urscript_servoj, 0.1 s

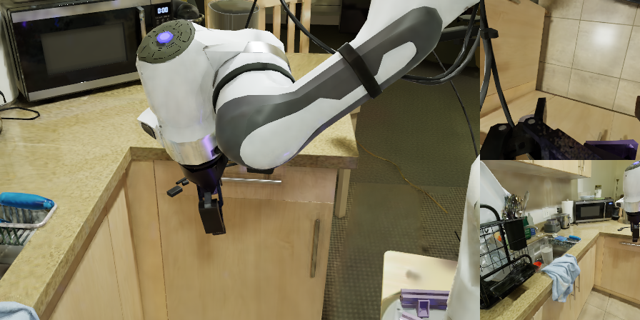R joints 0 -15 9 -139 -23 116 3, 428 -15 165, -4 -40 -92, -31 88 -37, 88. Camera 214 652 646, 22 -84 -49, -97 -26 0
servoj([0.0030, -0.2681, 0.1572, -2.4292, -0.3957, 2.0274, 0.0602])
rq_move(0)

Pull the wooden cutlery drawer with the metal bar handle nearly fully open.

servoj([-0.0491, -0.2318, 0.1550, -2.4964, -0.5612, 2.1326, 0.1643])
